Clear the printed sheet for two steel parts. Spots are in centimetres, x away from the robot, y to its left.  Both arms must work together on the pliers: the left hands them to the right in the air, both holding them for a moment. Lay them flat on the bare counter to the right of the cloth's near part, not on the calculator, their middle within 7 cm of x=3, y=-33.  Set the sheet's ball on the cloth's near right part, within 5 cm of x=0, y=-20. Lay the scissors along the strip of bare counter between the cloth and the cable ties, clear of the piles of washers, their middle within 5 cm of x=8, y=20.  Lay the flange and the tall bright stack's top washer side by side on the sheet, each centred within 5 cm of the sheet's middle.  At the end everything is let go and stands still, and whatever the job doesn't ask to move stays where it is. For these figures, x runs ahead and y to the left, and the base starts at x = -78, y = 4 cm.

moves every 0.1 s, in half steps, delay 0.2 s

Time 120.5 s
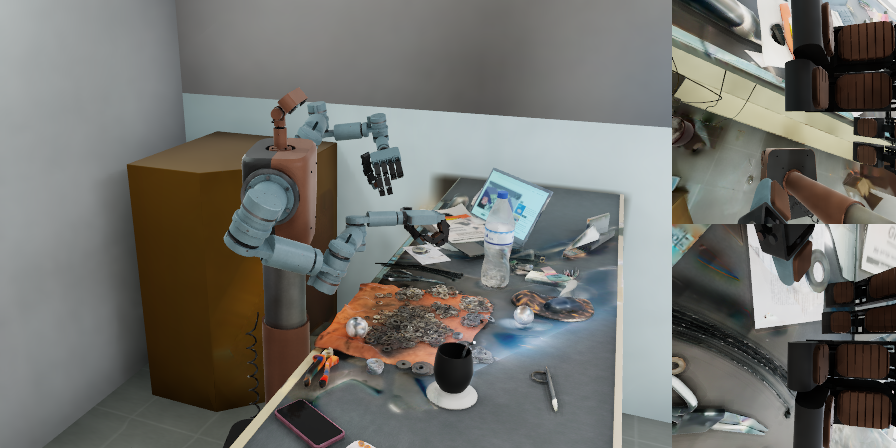C520 R576702748506600500402506521029e502678670 L541679832513599505537500407083e483641903 E494549

R500528500
R500528500
R500528498
R500528498
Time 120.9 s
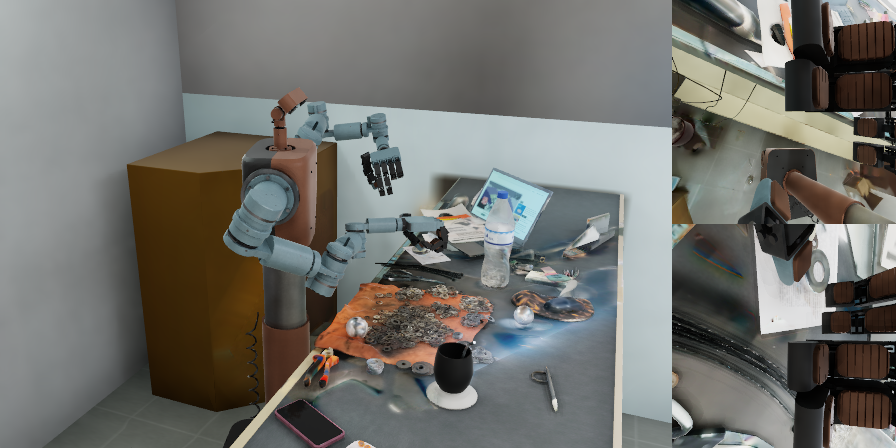C520 R576707749506600500402506521029e500680670 L541679832513599505537500407083e483641903 E494549

R500522500
R500508500498500500509
R500498500498500500509
R500496500500500500514
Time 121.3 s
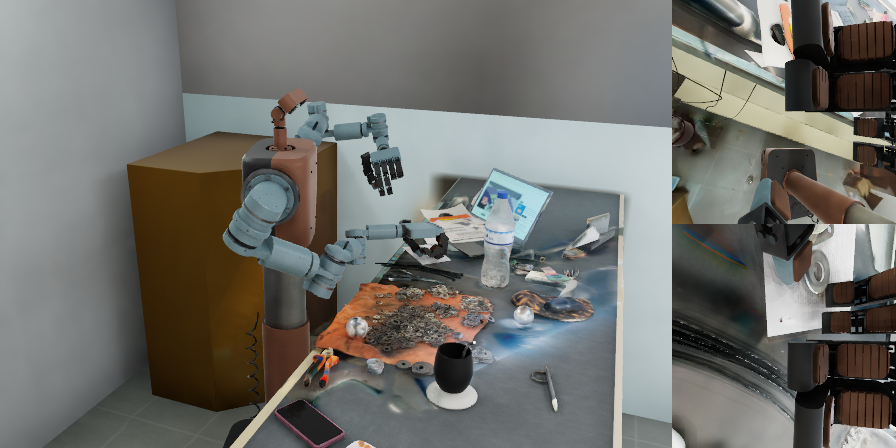C520 R576711748506600499402506521030e499681671 L541679832513599505537500407083e483641903 E494549

R500494500500500500511
R500484500500500500519
R500476500500500500516
R500474502502500500507
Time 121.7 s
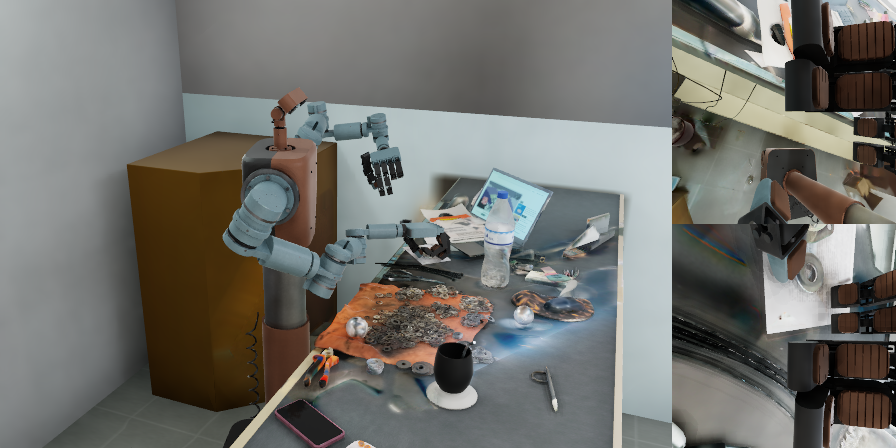C520 R576710748506600498402506521047e500681670 L541679832513599505537500407083e483641903 E494549

R500484502
R500484500
R500476500
R500472500
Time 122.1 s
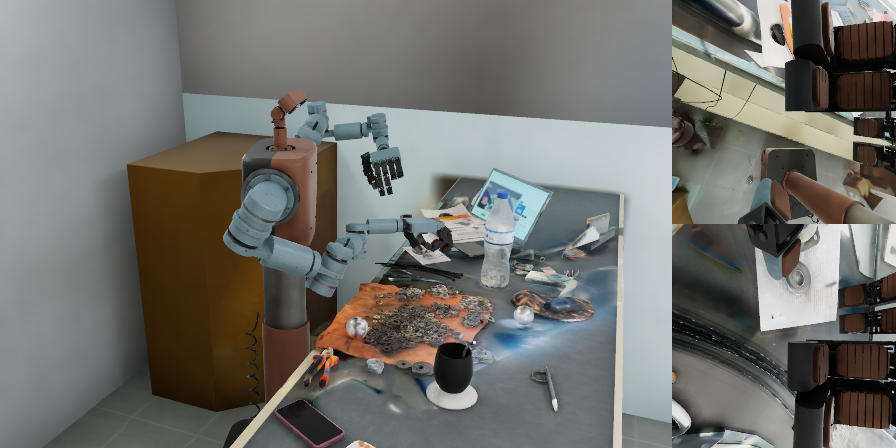C520 R576705748506600499402506521058e501679670 L541679832513599505537500407083e483641903 E494549

R500484500
R500484502
R500476500
R500472500e498502502
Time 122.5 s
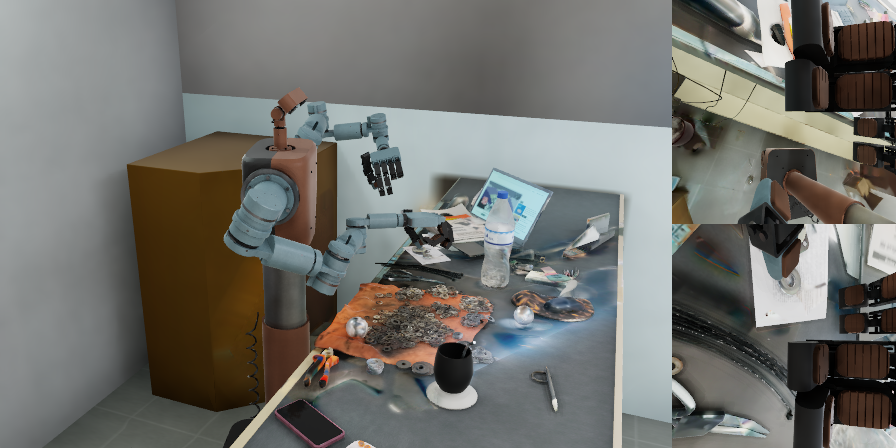C520 R577702747506600499402506521058e502678670 L541679832513599505537500407083e483641903 E494549

R500484502e495506503
hold
hold
hold
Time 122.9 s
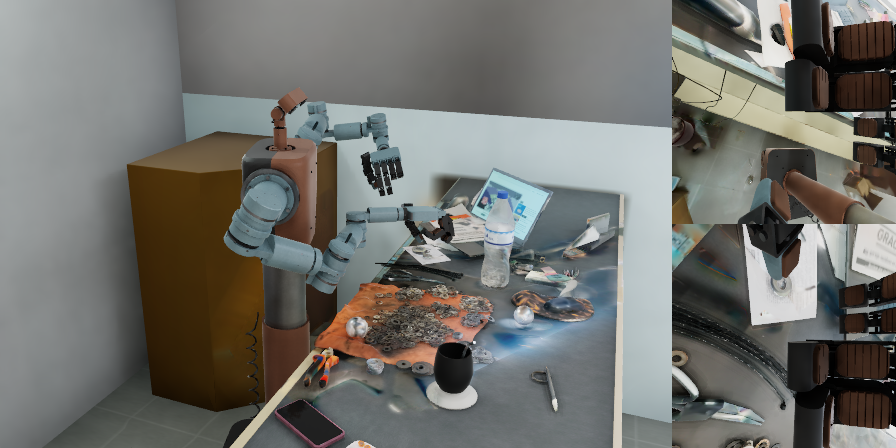C520 R577697747506600499402506521058e502678670 L541679832513599505537500407083e483641903 E494549

hold
hold
hold
hold
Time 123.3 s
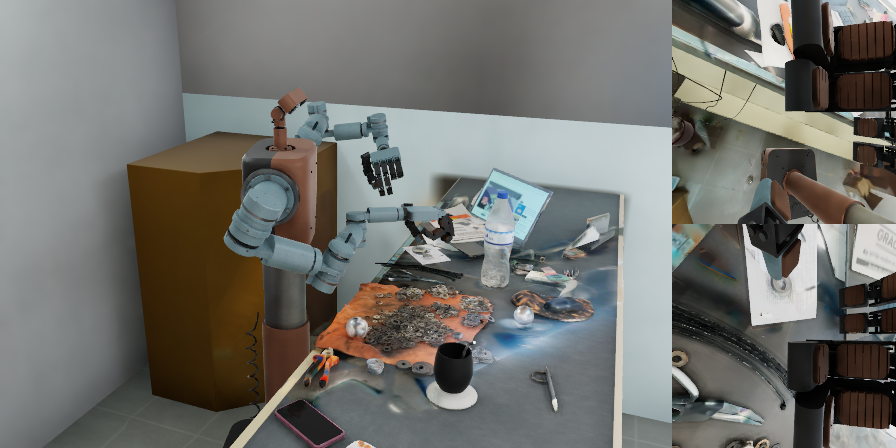C520 R577697747506600499402506521058e502677670 L541679832513599505537500407083e483641903 E494549

hold
hold
hold
hold
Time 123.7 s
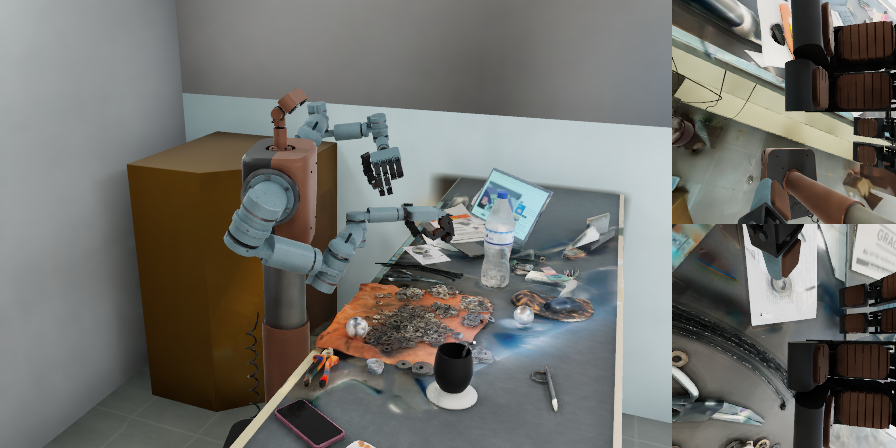C520 R577697748506600499402506521058e502677670 L541679832513599505537500407083e483641903 E494549

hold
hold
hold
hold
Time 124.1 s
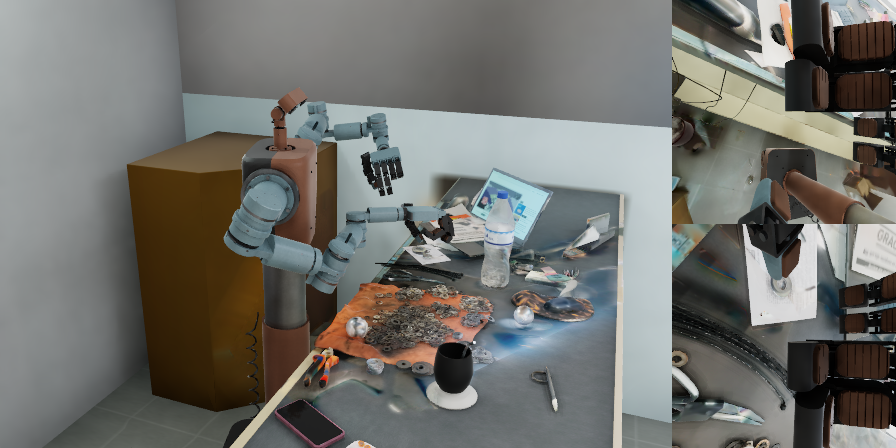C520 R577697748506600499402506521058e502677670 L541679832513599505537500407083e483641903 E494549

done
